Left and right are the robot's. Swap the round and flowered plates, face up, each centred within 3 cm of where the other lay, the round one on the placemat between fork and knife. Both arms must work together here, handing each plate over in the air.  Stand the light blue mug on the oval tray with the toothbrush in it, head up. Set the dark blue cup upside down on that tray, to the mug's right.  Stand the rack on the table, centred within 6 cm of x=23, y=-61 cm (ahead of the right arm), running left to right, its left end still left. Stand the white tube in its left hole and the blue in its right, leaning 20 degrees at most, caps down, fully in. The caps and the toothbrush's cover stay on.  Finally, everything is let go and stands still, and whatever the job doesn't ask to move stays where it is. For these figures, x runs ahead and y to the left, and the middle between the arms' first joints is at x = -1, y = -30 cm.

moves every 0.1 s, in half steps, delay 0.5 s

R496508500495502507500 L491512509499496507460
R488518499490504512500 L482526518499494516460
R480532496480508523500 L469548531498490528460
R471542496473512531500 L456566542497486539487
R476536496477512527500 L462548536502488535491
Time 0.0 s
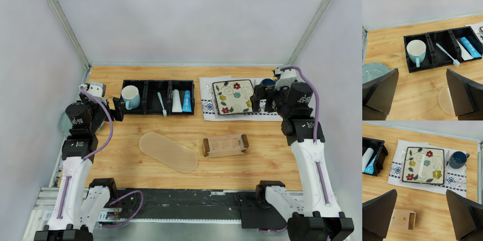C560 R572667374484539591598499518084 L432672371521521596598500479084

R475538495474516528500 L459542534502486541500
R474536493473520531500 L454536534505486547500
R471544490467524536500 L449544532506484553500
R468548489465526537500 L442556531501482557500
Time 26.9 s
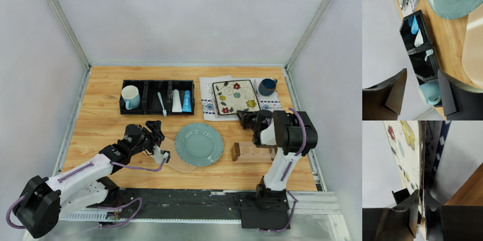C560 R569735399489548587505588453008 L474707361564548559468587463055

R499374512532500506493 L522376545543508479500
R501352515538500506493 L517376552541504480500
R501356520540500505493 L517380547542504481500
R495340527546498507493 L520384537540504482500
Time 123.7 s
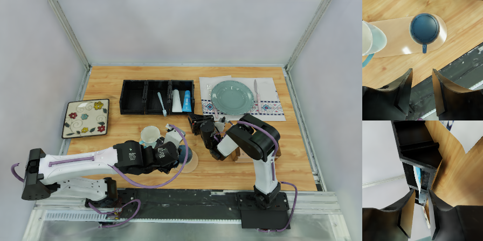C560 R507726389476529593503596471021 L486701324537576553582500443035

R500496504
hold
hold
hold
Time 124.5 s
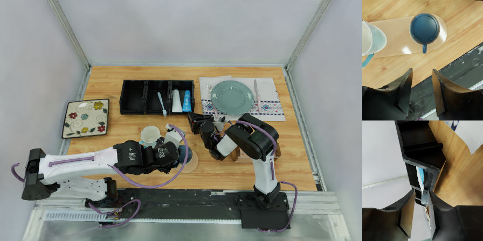C560 R507725390476526594501596473021 L486701324537576553582500443035

R487508524
R488510526
R490508525503502501500
R491506527
R492506524
R494502523503502501500
R499498516
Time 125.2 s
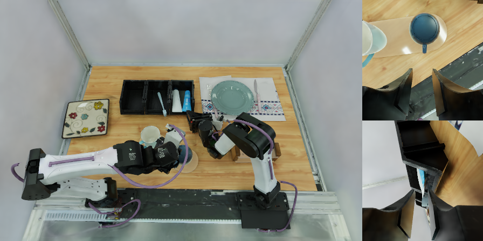C560 R505725393476525594500597474021 L486701324537576553582500443035

R505504511
R509504505
R509502505
R509502505
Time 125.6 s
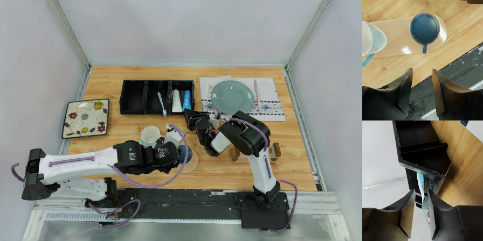C560 R501726396476523594499597476021 L486701324537576553582500443035

R509502505
R509502505
R509502505
R506502504499500498479
R503502501499500498479
R499502498499500498488
hold
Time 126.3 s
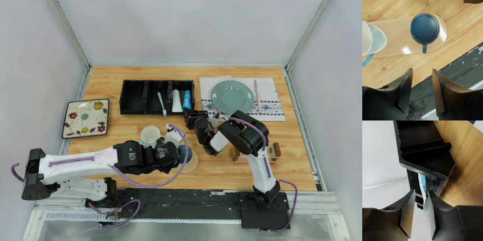C560 R501726397476523594499597476021 L486701324537576553582500443035

hold
hold
hold
hold
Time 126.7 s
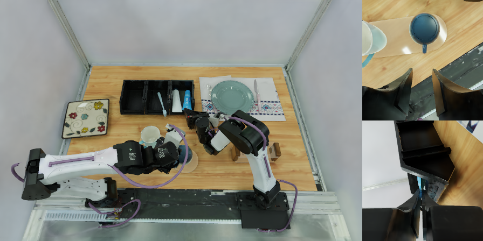C560 R502726397477523595499597476000 L486701324537576553582500443035

R498482496
R500462496
R501440493
R500418491
R498386487504500504500
R497370481504500504500
R497364477
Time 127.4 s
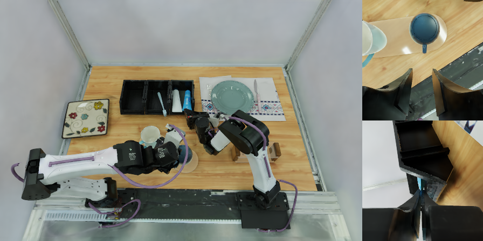C560 R503727397477524594500597475000 L486701324537576553582500443035

R497364475
R497388481
R497408486
R497444490
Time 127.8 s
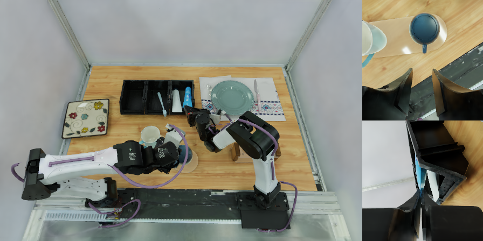C560 R503715397478524595500597476000 L486701324537576553582500443035

R498468492
R496474493
R496466496504500507500
R494460496505500511500
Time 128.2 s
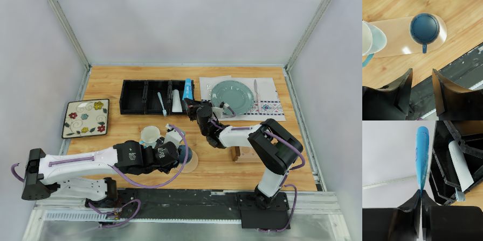C560 R503698394477522595500597477000 L486701324537576553582500443035

R492456497507500510500
R493456499507500510500
R496462500507500510500
R499476503504500507500
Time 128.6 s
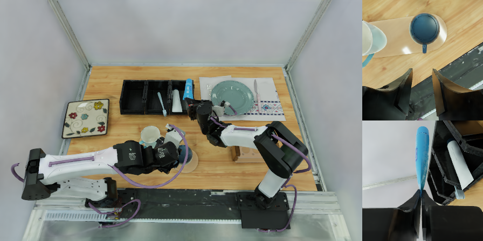C560 R503699393479527594503596473000 L486701324537576553582500443035

R501494502
hold
hold
hold
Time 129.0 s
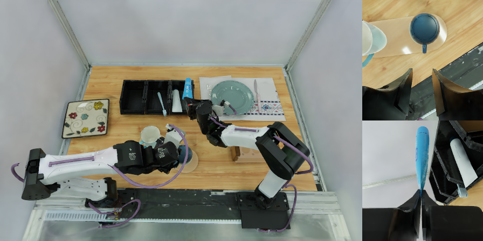C560 R502694393477524594501597476000 L486701324537576553582500443035

R520494513495504498500 L496500520500492500491
R537488524491506495500 L494502541500484500491
R560478531484510495500 L489502563500474500493
R581472534481512494500 L488504580499470498500
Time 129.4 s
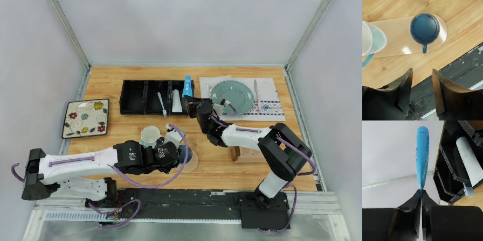C560 R502693393477523595499597476000 L486701324537576553582500443035

R585476527477510494500 L495500580501470497500
R583486515472508494500 L501492584504472494500
R582498504470508493500 L506488584505472493500
R584504499467508492500 L507484590505470491500
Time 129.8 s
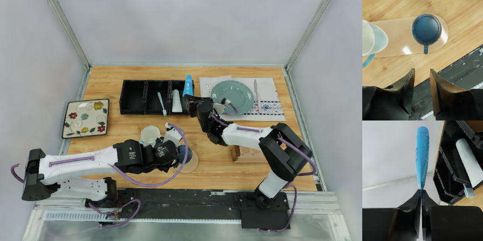C560 R506691395480525595499597474000 L484702327533577555585501448027

R561512492472504494500 L509482569505478491500
R561510483471504496500 L509482572505478493500
R565508473470504497500 L507484572507476492500
R577502466468508498500 L502486586507470492500
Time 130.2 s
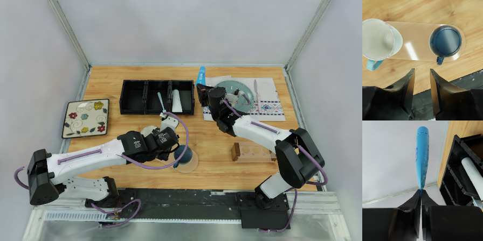C560 R519682401489531594496595469000 L480704338521578558593502463027

R563498473475506499500 L502486572507474492500
R558500460474508502500 L501486575507474492500
R557510448471506501500 L500482578508472494500
R567512438468510503500 L497482593508466494500
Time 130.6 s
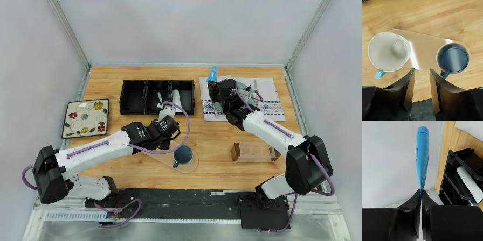C560 R530680400494540591496591459000 L480704347515578561596502473027

R558510447472508503500 L495484580508470494500
R558506445473510504500 L494486579509468496500
R555514439470508503500 L491486580509468496500
R564518431467510505500 L488486593510464497500
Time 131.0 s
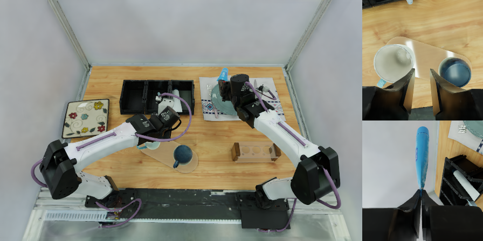C560 R540676396498547588492588453000 L479705356508578561599502484027

R553518440470508503500 L484490577508468498500
R551516437471508505500 L484494572508470498500
R550520433471508505500 L484494572508470498500
R558524422468510507500 L482496585508466498500
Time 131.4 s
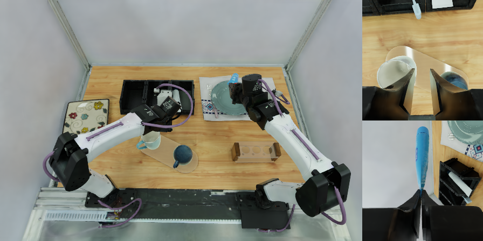C560 R549672389502554584487584447000 L478705366501578562600501497027

R548522434471508505500 L480496572507470501500
R543522430472508507500 L482504558505476502500
R542528426470508508500 L485506546505482502500
R548534416469510509500 L485508547505484502500
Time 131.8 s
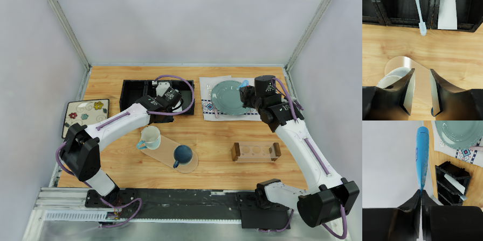C560 R558670381506560579481579441000 L478705376494578563600500510027

R536530429472506507500 L484506544505484502500
R530532425472504507500 L487508546507486501500
R527536420471504510500 L492510546509488500500
R534542410470506511500 L493512550509490500500
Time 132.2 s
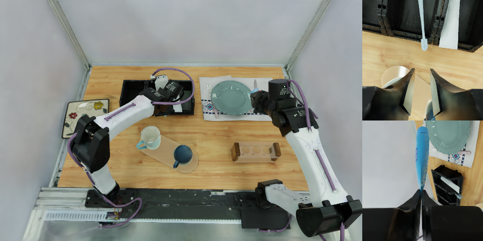C560 R567669372509566575475574438000 L477707384489577562598499519027

R525538423472502507500 L494508547509492500500
R508548418473498509500 L494508547509492500500
R498558414472498511500 L495510549511494499500
R499564402471500514500 L496514551511494499500
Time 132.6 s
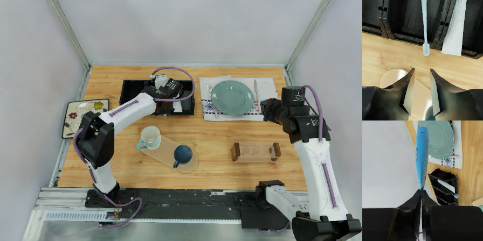C560 R574669363512571569467569435000 L475711387485578560597501523027

R497566417470500512500 L496510546509496500500
R490574420467500514500 L494512543509496500500
R480576427468498516500 L496512542507498501500
R481580429469498518500 L498510541509498500500
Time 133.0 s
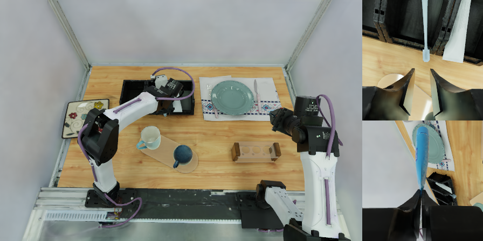C560 R579669352514574566461566435000 L475714390484578560597501525027

R482572431470500517500 L496512538507498501500
R483560448474498515500 L496506533507498501500
R481558461474494515500 L496500529507498501500
R484564472472492516500 L495498525
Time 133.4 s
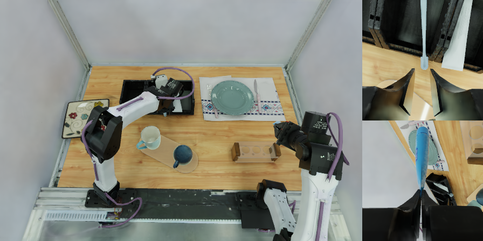C560 R580672340515576564455563436000 L475717393484578561597500526027

R485564474474492515500 L494496523
R484556477478492513500 L493498521
R482552482480490514500 L492498520
R483550488480490514500 L494496519
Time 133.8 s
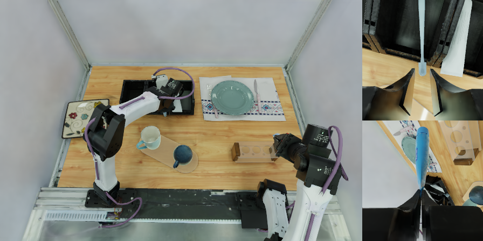C560 R580676333515578561451559436000 L476719395484577562597500526027

R487554491478490515500 L496494515
R488552493480490514500 L499490512
R488546493480490514500 L498492505
R486540494482490513500
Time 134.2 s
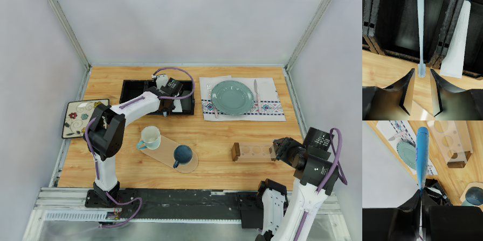C560 R581681330514581557449555434000 L475720396484577562597500526027

R484532495484490512500
R484532495484492512500
R487534495485492514500
R487532495485492514500
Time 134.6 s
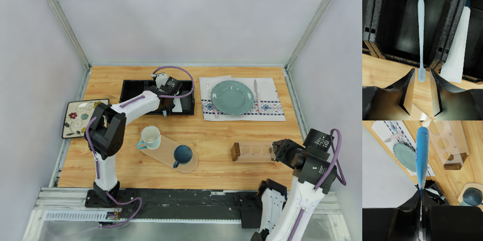C560 R581683330514583555448553433000 L475719398483576563596499526027

R487530495486494512500
R488520495489494510500
R490510494496496504500
R495504494
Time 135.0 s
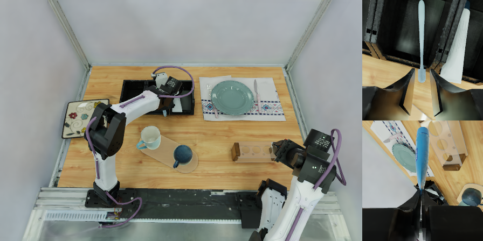C560 R581684330513583554449553432000 L475719398483575564596499526027

R498502496
hold
hold
hold
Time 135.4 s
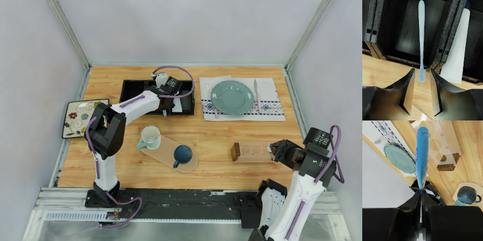C560 R580687330507586550449546427000 L475719398483575564596499527027

hold
hold
hold
hold
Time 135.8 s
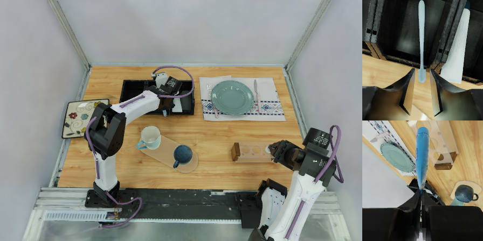C560 R579688329506587549449545427000 L475719398483575564596499527027

hold
hold
R501500502498502501500
R502500504
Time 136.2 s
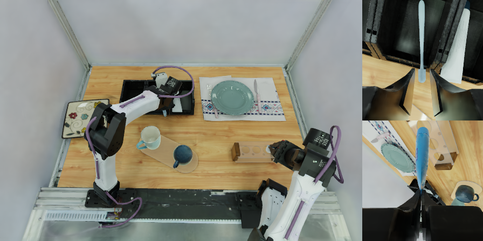C560 R579688329506587549449545427000 L475719398483575564596499527027

R503500505496500502500
R504502509
R505502511495502503500
R505500511495500503500
R505498511495502503500
R506496513
R506494513496502500500
R506494513
R506492513497502499500
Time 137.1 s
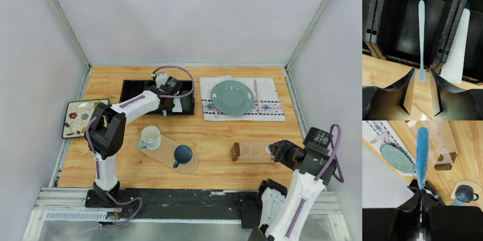C560 R580688330505588547448543426000 L475719398483575564596499527027

R509490513
R512488514499502498500
R512486514
R512486516499502498500
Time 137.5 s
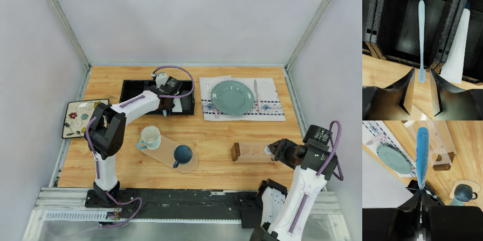C560 R579689331502590544448539424000 L475719398483575564596499527027

R510486515
R510486515499502498500
R510486515
R511486517
